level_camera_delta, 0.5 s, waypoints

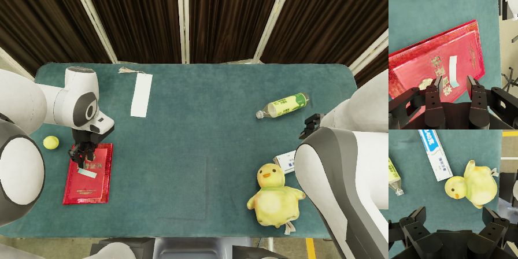R 278 540 151, 2 100 1, -6 2 -100, 85. L -371 784 198, -20 79 -58, -24 -61 -76, 38. Camera 846, 1 93 37, 100 -1 0

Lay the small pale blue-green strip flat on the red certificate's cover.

L507416517522500492546
